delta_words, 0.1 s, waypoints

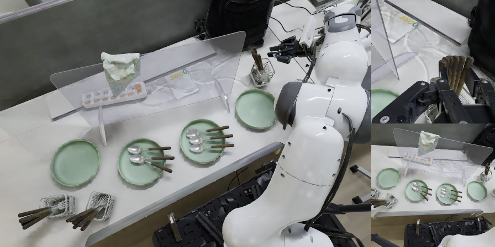R 372 821 676, -75 57 32, 40 0 92, 30. Camera 1039, 0 92 38, 100 0 0

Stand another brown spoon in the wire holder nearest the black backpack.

R right 7 up 44 near 38 tipnear 1 ccw 9 tipright 3 close 1
